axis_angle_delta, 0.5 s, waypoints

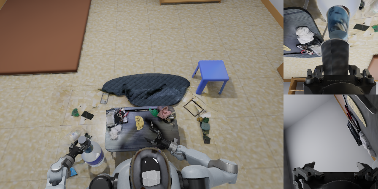R 391 -25 386, 49 85 17, -36 38 -85, 101. L 324 422 481, 81 -19 -56, 21 98 -3, 61. Camera -91 25 1667, 55 -2 -84, -5 -100 -1

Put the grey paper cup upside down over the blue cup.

right position: 0.0 0.0 0.0; rotation: -0.22 0.46 -0.86 0.1; gripper: 10.2
left position: -0.3 0.8 -1.0; rotation: 0.96 0.27 -0.01 2.1; gripper: 4.7
